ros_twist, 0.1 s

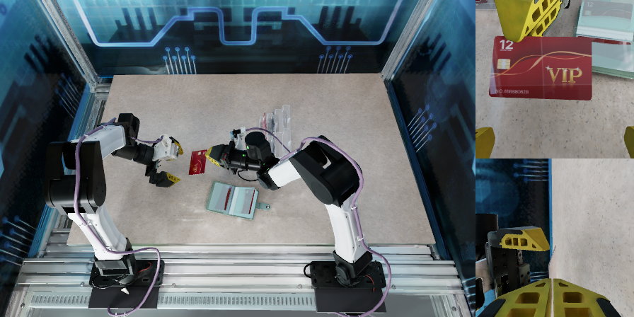R 342 92 91, 29 93 -23, 1 -24 -97, 0. L 307 185 84, 2 -78 -63, -100 0 -3, 93. Camera -169 -12 933, 51 1 -86, 1 -100 -1

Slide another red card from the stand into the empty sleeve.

right_twist: {linear: {x: 0.001, y: 0.002, z: 0.007}, angular: {x: 0.02, y: -0.06, z: 0.02}}
right_gripper: {position: 0.000}
left_twist: {linear: {x: 0.000, y: 0.000, z: 0.000}, angular: {x: 0.00, y: 0.00, z: 0.00}}
left_gripper: {position: 0.093}
